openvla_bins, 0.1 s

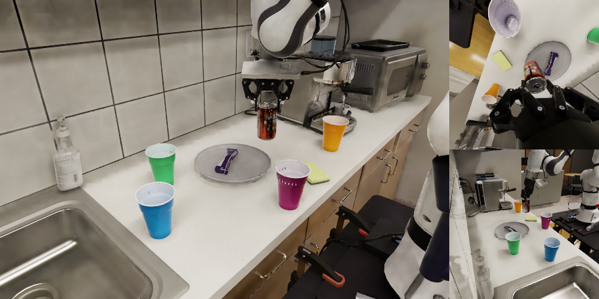R 124 -121 879, 7 75 66, -99 -4 16, 58. Camera 654, 0 -89 -46

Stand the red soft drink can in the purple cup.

132 133 118 129 130 131 134
